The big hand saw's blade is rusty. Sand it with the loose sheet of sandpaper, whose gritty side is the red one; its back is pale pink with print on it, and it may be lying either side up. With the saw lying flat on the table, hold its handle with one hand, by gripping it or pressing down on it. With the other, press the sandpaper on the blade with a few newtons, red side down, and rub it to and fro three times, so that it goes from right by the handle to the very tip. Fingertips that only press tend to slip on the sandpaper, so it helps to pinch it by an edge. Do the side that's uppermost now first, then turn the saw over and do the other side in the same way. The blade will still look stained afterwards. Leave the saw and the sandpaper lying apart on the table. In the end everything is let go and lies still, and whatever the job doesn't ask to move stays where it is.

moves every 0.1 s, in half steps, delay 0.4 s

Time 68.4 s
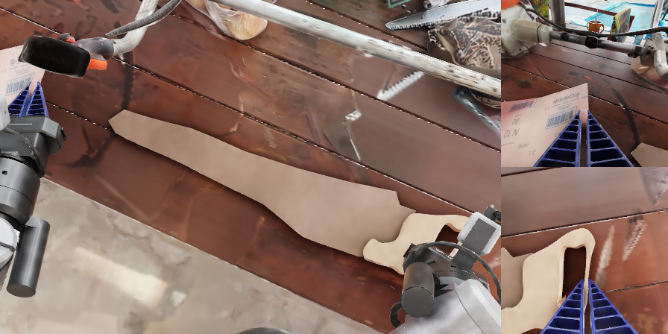C576 R573776283527587542584500446008e591711203 L423755345505534594600492498009e383689241

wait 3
R498494501503500508493 L507506502500496500493
R498488501505500515493 L513512502500494500493
R489488506503504509493 L520518502499492498493
R472490512503506503493 L516518503500490500493
R443494518503508501493 L516514503500492500493
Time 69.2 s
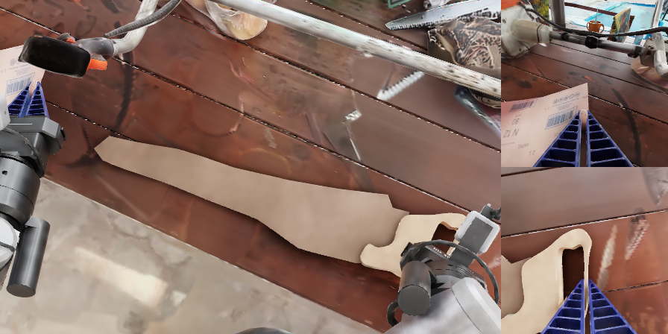C576 R572776284526587542585501447007e591711204 L423755345504534594600492499009e383690241

R434496517500510500493 L513514502500494500493
R430496518501508502493 L511512500500494500493
R436498518502508499493 L511512500500494500493
R436498518502508499493 L511512500500494500493
R441498514501506502493 L509512501
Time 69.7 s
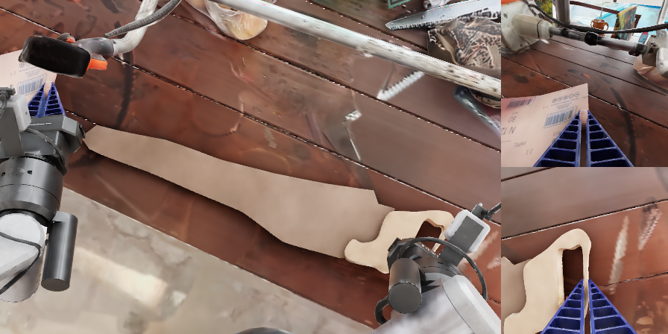C576 R564775285524588542581506442008e587714206 L427759346498534594599491505009e388697242

R462498511 L506508500500496500493
R472498510500504500493 L508510499498494501493
R474498509 L513514500498494501493
R474498509 L511512502
R489504506500500494493 L511512500500494500493
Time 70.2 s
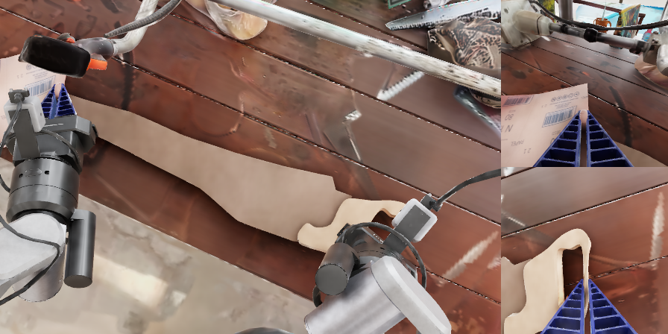C576 R549774288526588541577507437008e574719215 L430761346494534594599491510009e392702242

R497506503496500489493 L511512500500492500493
R500508500496500489493 L513512500
R503504503498500494493 L504506501
L503506501500496500493
L506508500
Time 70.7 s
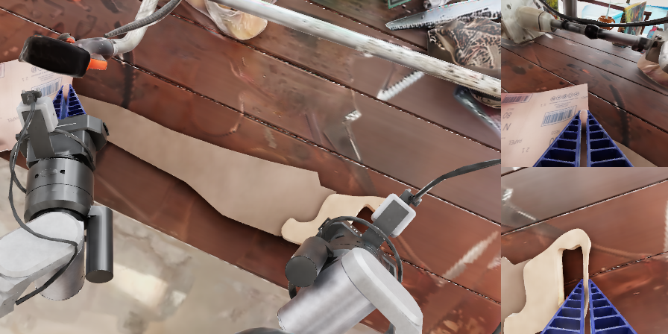C576 R543775290529587539576504435008e568720219 L433763346489534593598491515009e396706243

Re510492511 L509510501500496500493
Re514492514 L506510500
L506508500498496501493
L502506499
hold
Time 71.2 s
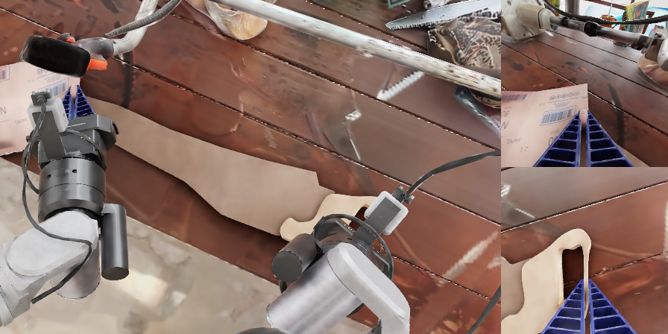C576 R543776290532587538576500436007e567720221 L435765347486534593598491518009e399709243

hold
hold
hold
hold
hold
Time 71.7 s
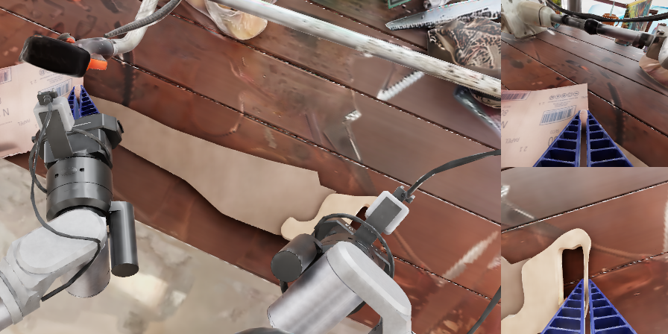C576 R543776290532587538576500436007e568719222 L436766347484534593598491520009e401711244

hold
L508516493500504500493
L515528488
L516534486500506500493
L513526489
L507520491
L508516493500504500493
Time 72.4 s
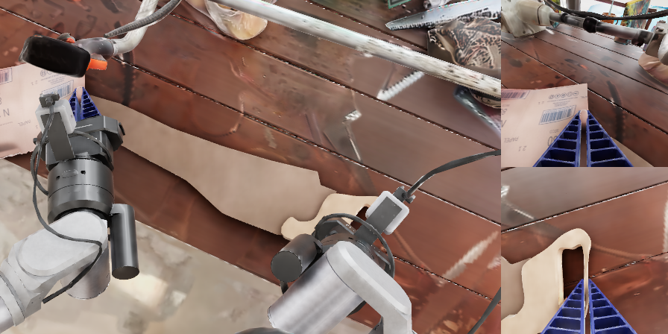C576 R543776290532587538576500435007e568719222 L436768346485534593598491519009e402711243

L506514498
L502512499
L502512499
L502510499
L502512499
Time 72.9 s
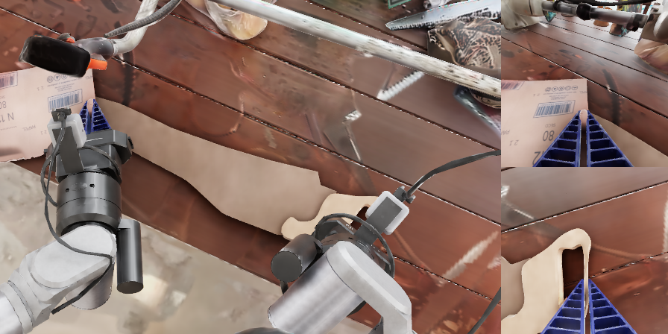C576 R543776290532587538576500435007e568719222 L439773344488534593598491516009e404713242

L504510499
L504510499
L503510497
L502510495
L504510494
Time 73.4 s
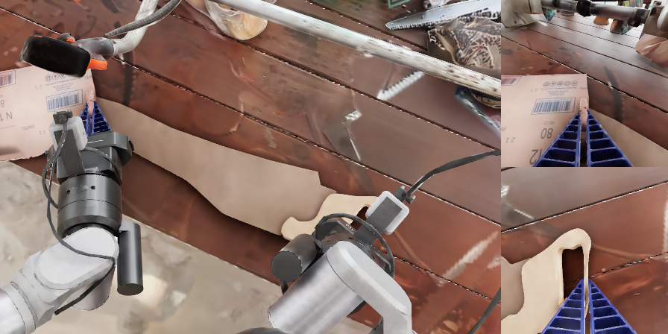C576 R543776290532587538576500435007e568719222 L439775344488533594598492516009e405714242

L504508494
L504508494
L504510494
L504510494
L504508494
L504508494
L504508494
L504508494
L504510494
L493508498497498499493
L482506502497494499493
L460508512497486499493
L441510519497482499493
L435512521498480501493
L435512519498480501493
L453512512497486499493
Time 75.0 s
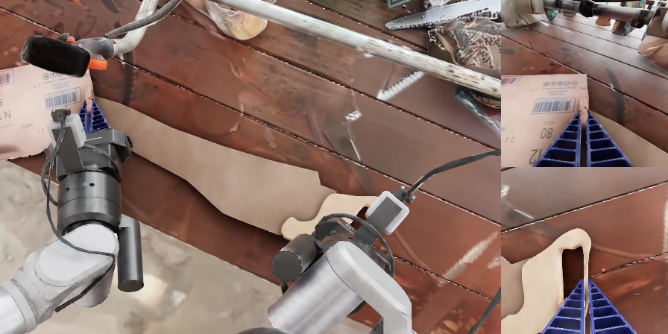C576 R543776290532587538576500435007e568719222 L437775345485533593598491519009e406714243

L468510505497492499493
L492508496497498499493
L509506490498504501493
L539504480498512501493
L562502472497520499493
